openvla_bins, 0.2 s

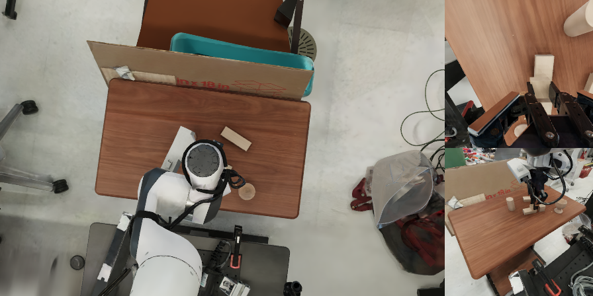R -35 51 1288, 1 7 100, 41 -91 6, 28. Camera 1333, 0 -5 -100

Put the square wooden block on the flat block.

128 128 128 128 128 128 0
